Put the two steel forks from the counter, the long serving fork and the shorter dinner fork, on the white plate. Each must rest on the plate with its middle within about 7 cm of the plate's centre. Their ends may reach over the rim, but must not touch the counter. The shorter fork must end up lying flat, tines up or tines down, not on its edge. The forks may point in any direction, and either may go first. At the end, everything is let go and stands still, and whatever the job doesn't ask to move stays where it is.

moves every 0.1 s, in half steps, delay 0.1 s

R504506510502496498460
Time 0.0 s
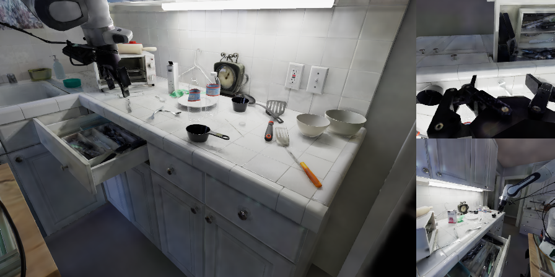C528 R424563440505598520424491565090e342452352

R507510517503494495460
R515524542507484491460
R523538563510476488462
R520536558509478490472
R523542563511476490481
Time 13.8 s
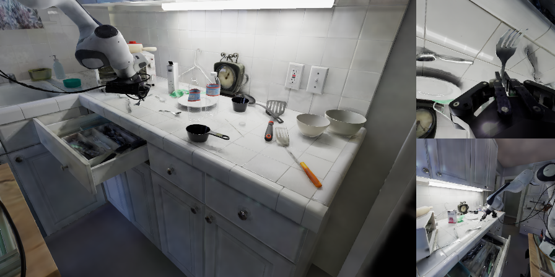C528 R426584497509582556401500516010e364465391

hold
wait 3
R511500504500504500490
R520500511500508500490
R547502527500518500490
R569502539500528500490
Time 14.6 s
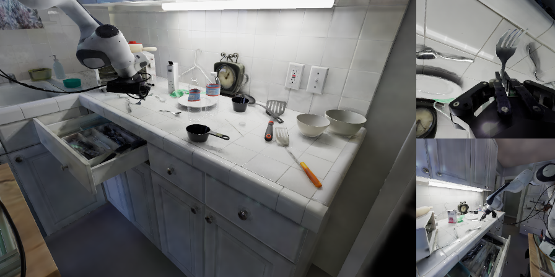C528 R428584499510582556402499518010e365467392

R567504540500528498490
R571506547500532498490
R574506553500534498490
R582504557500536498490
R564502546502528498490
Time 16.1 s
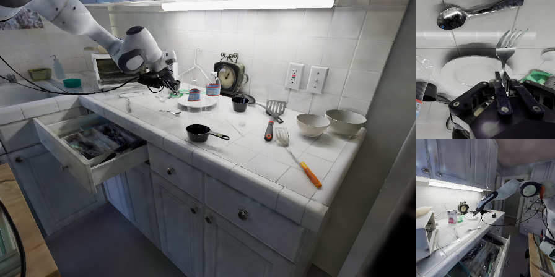C528 R467584520538582543425500566010e366492418

R579500560500532500490
R561500549500524500490
R557506549500522498490
R551508548500522498490
R550508544500522500490
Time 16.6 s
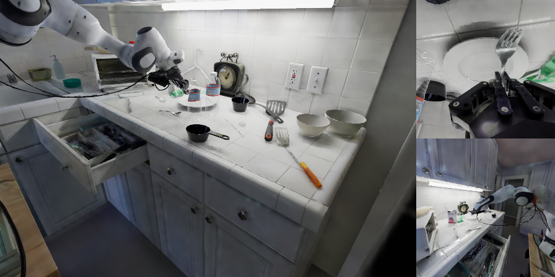C528 R477585526543582537435500576010e369504423

R538506536500516500490
R529514530500510500490
R522518523500508500490
R515518520498508500490
R513514516498506500490
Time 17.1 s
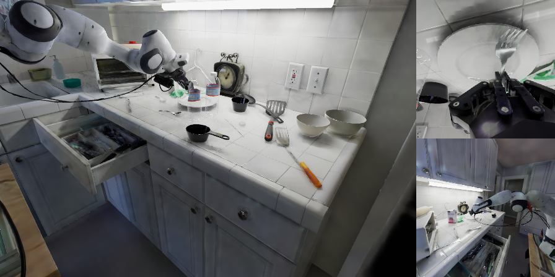C528 R482589530546582534441500580010e372515425

R509512515
R504510512
R502512510
R501510508
R499504506
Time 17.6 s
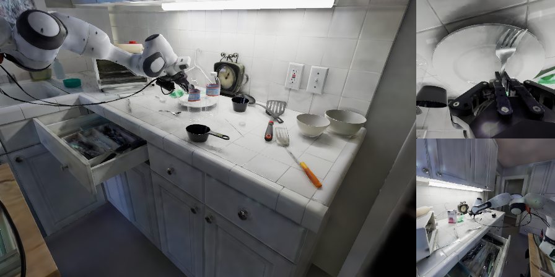C528 R483593531546582534441500581010e374519425

R499500506
R499500504
R499500504
R499500504500504500520
R499500504500504500520
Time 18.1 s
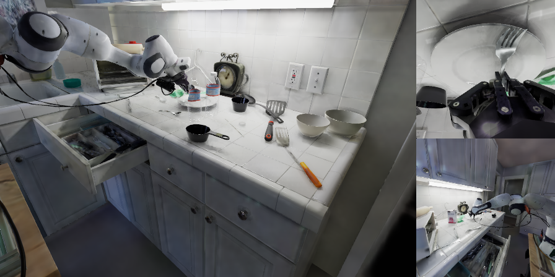C528 R484593532547582534442500581015e375521425

R498500502500502500520
R498498502498502500511
hold
hold
hold
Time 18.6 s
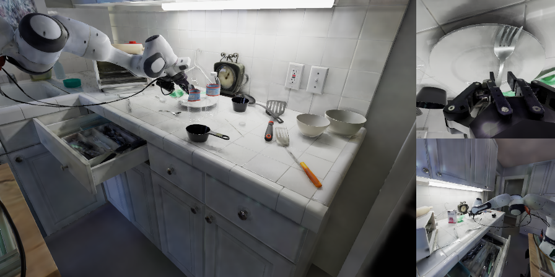C528 R483593532547582533443500582031e375521425

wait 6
R493490495
R486478490
R460454476500494502500
R433432460500486502500
R409438452499472504506
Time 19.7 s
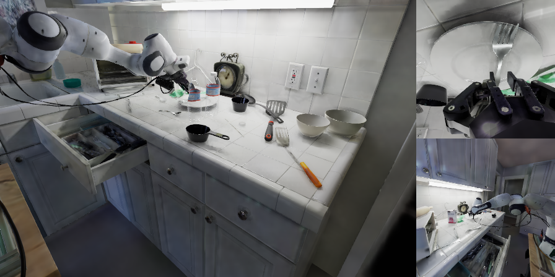C528 R482589532548581533442501581031e373516425

R386458446497458509506
R394482451498462511505
R389498452497456509500
R385502452497448507500
R404502461499458506500
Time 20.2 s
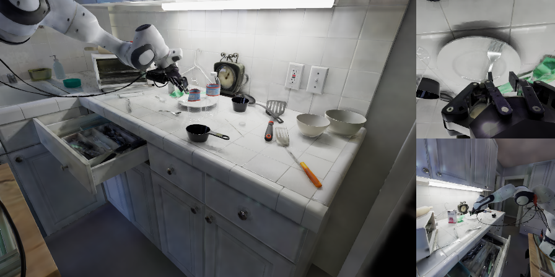C528 R467585526536584540424502565037e367498420

R402496459501456506500
R398492458501450504500
R415490465503460504500
R411488462502456502500
R402488461500452502500
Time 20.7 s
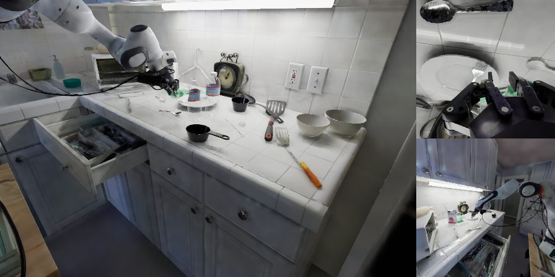C528 R456586522524586545411501547037e368488414

R390492458500444502500
R383492455500440502500
R406488461500456500500
R406486457500454500500
R397488456498450500500
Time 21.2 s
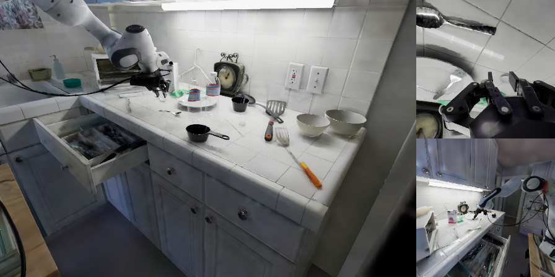C528 R442587518510587548402501520037e369480407

R385492452498442502500
R380492449496440503500
R408488457500456502500
R410486458500456500500
R410488460500456500500
